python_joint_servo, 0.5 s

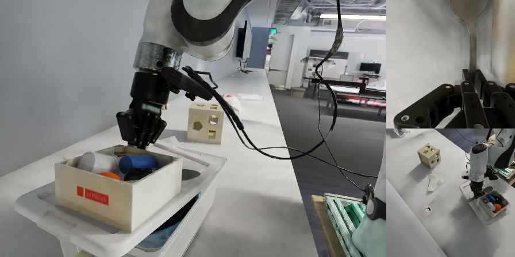R joints -8 7 23 -120 16 135 19, 573 205 136, 8 29 -95, 22 93 30, 12. Camera 354 611 341, 24 -93 -29, -96 -27 7
arm.servo_j([-0.131, 0.125, 0.409, -2.089, 0.280, 2.364, 0.335])
arm.gripper.move(0.012)

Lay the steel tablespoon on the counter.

arm.servo_j([-0.164, -0.073, 0.374, -2.038, 0.324, 2.063, 0.177])
arm.gripper.move(0.000)
